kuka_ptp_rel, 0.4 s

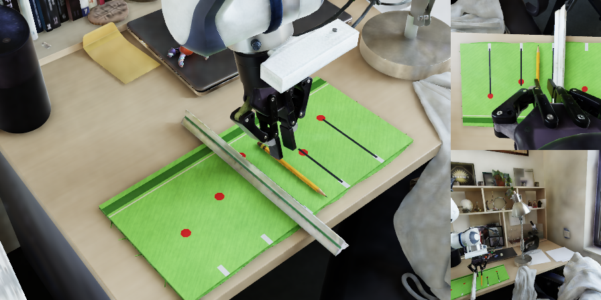R joints 27 30 -1 -113 -10 129 -18, 497 216 52, -16 -24 -96, -77 63 -3, 22. Camera -151 173 701, 69 13 -71, 18 -98 -1

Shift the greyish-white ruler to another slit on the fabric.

PTP_REL {A1 -1.14, A2 -2.42, A3 2.07, A4 -7.39, A5 2.80, A6 12.65, A7 -0.95}
GRIP(27.1)
